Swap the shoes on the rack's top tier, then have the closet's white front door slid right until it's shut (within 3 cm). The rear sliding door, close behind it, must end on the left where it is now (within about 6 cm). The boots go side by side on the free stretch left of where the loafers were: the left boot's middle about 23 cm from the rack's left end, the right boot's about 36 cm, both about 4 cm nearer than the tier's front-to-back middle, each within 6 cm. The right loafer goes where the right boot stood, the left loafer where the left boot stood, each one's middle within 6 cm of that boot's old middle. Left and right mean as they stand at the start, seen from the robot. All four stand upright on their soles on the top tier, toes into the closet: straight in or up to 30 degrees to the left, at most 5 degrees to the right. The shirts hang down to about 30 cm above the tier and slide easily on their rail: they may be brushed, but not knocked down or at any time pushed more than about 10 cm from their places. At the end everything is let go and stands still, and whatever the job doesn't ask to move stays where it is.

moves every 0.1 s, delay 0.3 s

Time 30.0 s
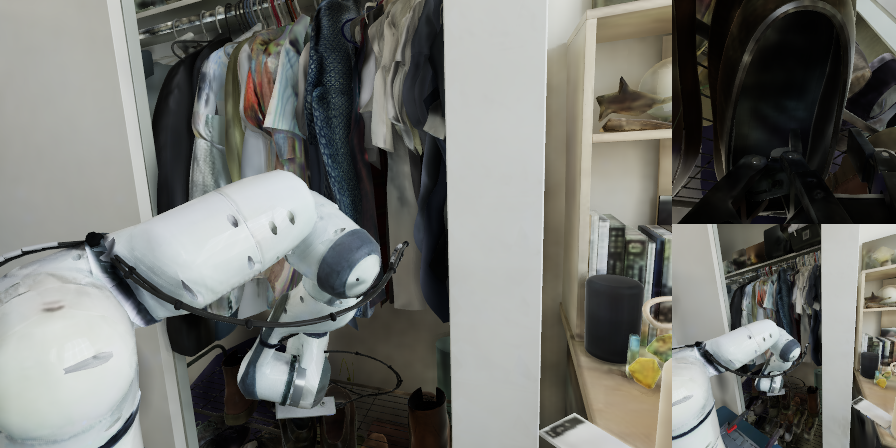C510 R456666488469586541406481470040e490528394

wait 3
R500499499500500499460
R500499499500500499460
R500499499500500499463
R499498499499500500473
R500498500499500500484
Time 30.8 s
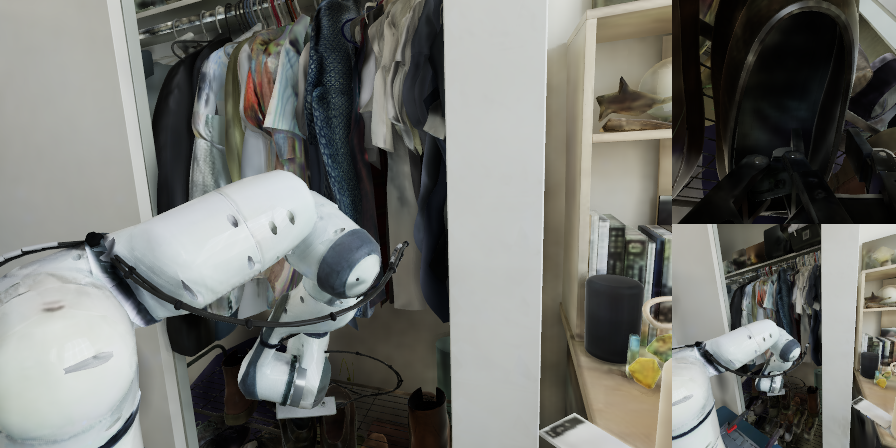C510 R457667488470586541406481471032e490528394

R501498500499500500491
R506499500499500499495
R506500500499500499495
R506500500499500499495
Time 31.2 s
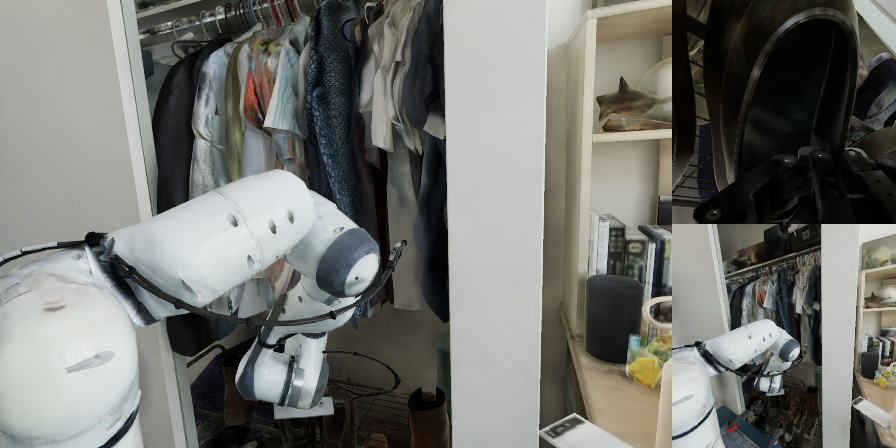C510 R455666488469586541407481470006e490528395

R506500500
R506500500
R505500500
R503500500
R496485501501500500495
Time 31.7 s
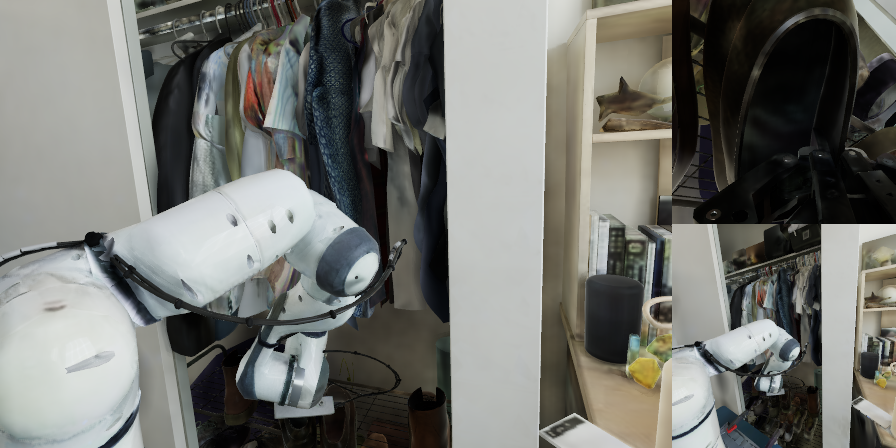C510 R455666488469586541407481470006e490528395

R489470502502501501495
R488454496
R485441488502500502495
R488429477502500502495
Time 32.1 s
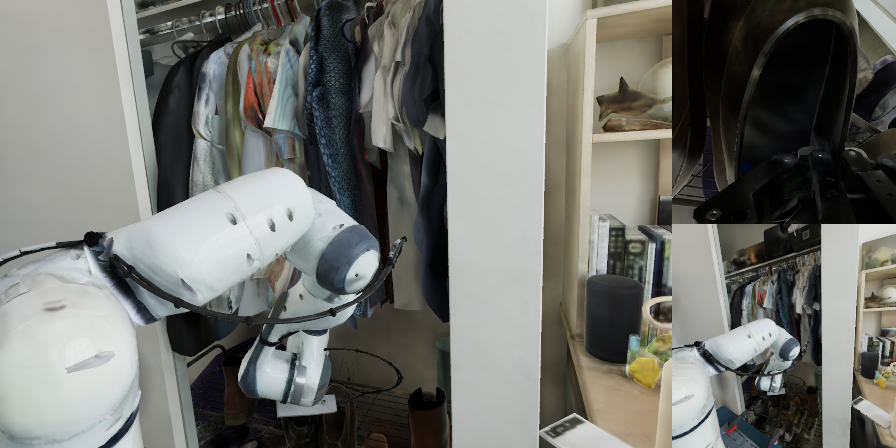C510 R457666488470587540406482470006e490527395

R491421468502500503495
R491437470502500503495
R497441465502500503495
R500444462501501503495
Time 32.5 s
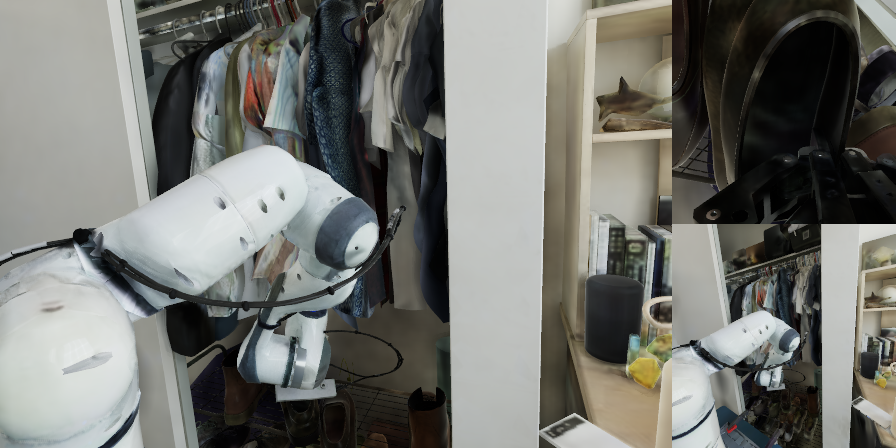C510 R458656488472587541406483471006e489518393

R508451464501503504495
R516457465502504503495
R515467473502503502495
R518476477502504502495
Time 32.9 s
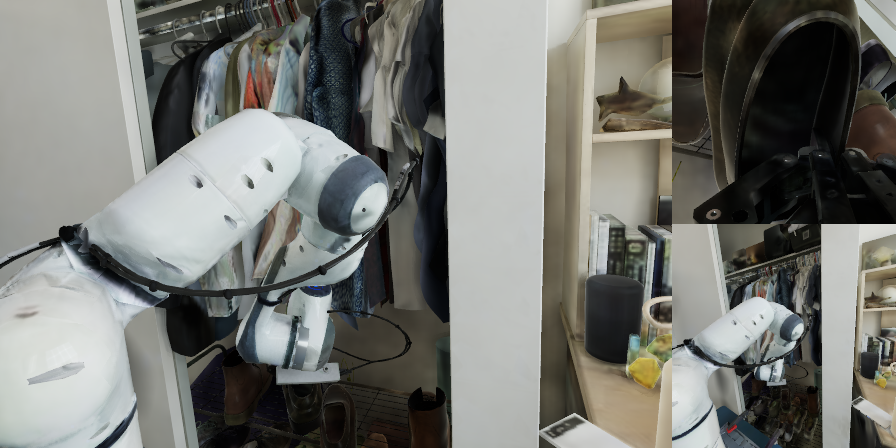C510 R462641481472586542405482473006e492504383

R519481481503505503495
R524483484503506503495
R515484490504504503495
R517484491504504502495
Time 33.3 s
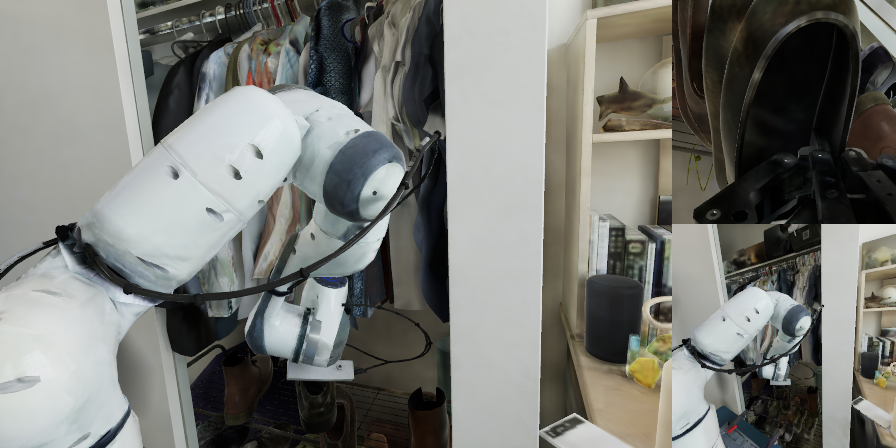C510 R471634471473586543404480480006e496497371

R519484492505504503495
R524485491505505503495
R517485495505503503495
R519486495506504503495
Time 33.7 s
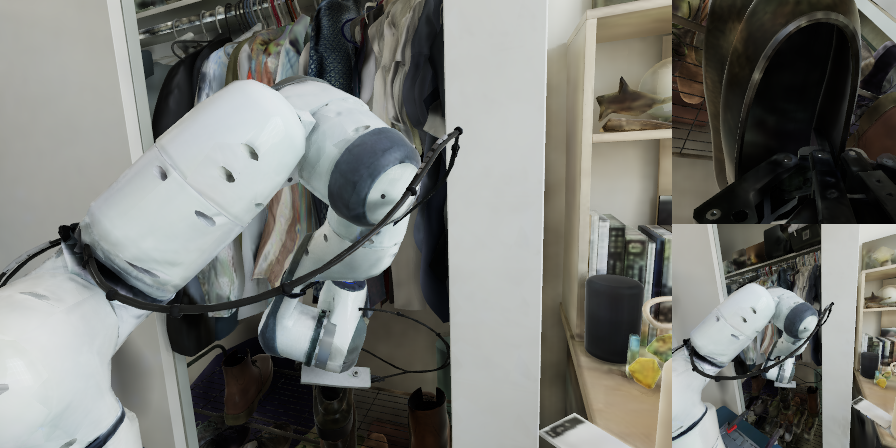C510 R483633464475586544403478490006e500497361

R520486496506505503495
R522487497507506503495
R525490500506506503495
R526493505506505503495
